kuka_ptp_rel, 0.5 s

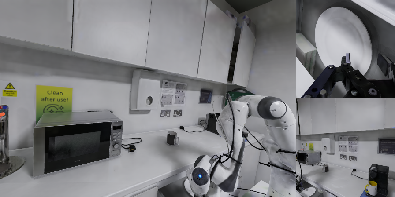R joints 57 28 3 -134 -48 129 72, 284 293 -146, 33 -54 -77, -38 67 -63, 53. Camera -132 960 489, 86 -50 -9, -49 -87 10

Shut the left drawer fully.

PTP_REL {A1 2.19, A2 -9.63, A3 3.54, A4 -2.66, A5 3.23, A6 -7.49, A7 -4.20}
GRIP(18.7)
